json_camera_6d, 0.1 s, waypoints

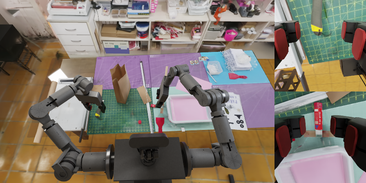R 185 94 1355, -9 49 87, 18 -85 50, 67. L -350 154 1320, 3 50 86, 98 18 -13, 106. Camera 1325, -2 -50 -86
{"right": {"position": [0.185, 0.094, 1.355], "rotation": [-0.980, -0.199, 0.007, 0.177, -0.850, 0.496], "gripper": 0.067}, "left": {"position": [-0.350, 0.154, 1.320], "rotation": [0.220, -0.845, 0.487, 0.975, 0.177, -0.134], "gripper": 0.106}}

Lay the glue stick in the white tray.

{"right": {"position": [0.186, 0.100, 1.364], "rotation": [-0.980, -0.197, 0.021, 0.182, -0.852, 0.492], "gripper": 0.087}, "left": {"position": [-0.346, 0.155, 1.318], "rotation": [0.225, -0.843, 0.488, 0.974, 0.181, -0.135], "gripper": 0.106}}
